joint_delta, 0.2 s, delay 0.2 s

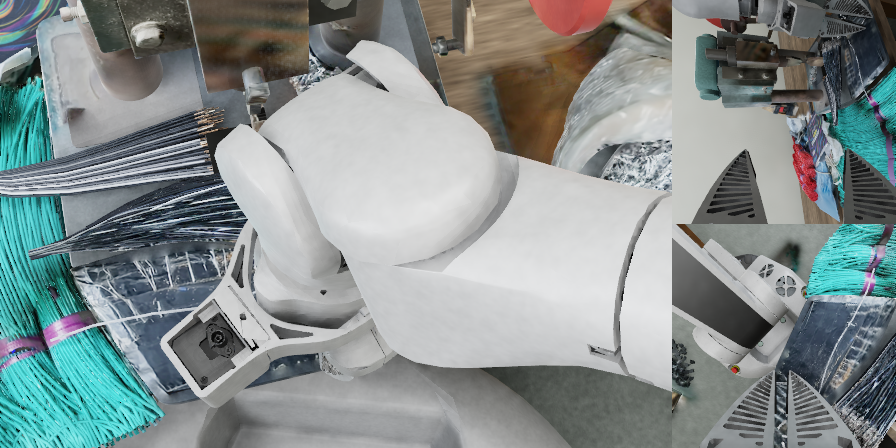R joints 9 -13 -121 -87 22 -24 56, 466 14 14, -1 1 -100, 73 69 0, 14. L joints 152 -16 -15 -163 81 -20 -25, 368 265 226, 94 0 -35, -35 1 -94, 119. Camera 301 -3 803, 30 2 -95, 10 -99 1

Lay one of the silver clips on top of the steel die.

R556516478445440549516498
